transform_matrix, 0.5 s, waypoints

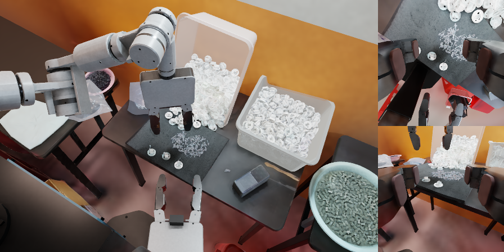R 331 -74 95, 87 46 -19, 46 -89 -3, 101. L 481 46 126, -1 0 -100, 58 -81 -1, 100. Camera 75 -252 932, 47 26 -85, 49 -87 0
right matrix: 0.182 0.461 0.869 0.331 0.065 -0.887 0.457 -0.074 0.981 -0.026 -0.192 0.095; gripper: 0.101
left matrix: 0.812 0.583 -0.008 0.481 0.583 -0.812 0.005 0.046 -0.004 -0.008 -1.000 0.126; gripper: 0.100

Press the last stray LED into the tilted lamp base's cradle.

right matrix: 0.184 0.462 0.868 0.329 0.065 -0.887 0.458 -0.074 0.981 -0.028 -0.193 0.095
left matrix: 0.814 0.581 -0.011 0.481 0.581 -0.814 0.000 0.046 -0.009 -0.006 -1.000 0.128; gripper: 0.101
